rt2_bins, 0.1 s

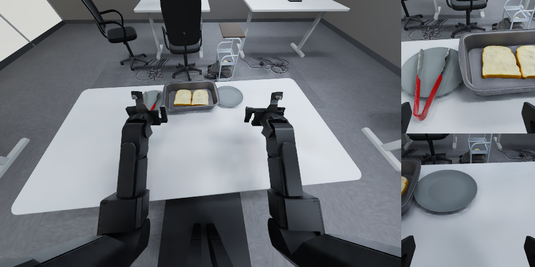R 557 -236 178, 93 -2 -38, -1 -100 2, 99. L 559 235 184, 94 1 -35, 1 -100 -1, 99. Base. Camera 215 27 562, 49 -1 -87, -1 -100 0

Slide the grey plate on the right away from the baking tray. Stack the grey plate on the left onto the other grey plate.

0 128 128 128 128 128 128 2 128 128 128 128 128 128 2 132 128 128
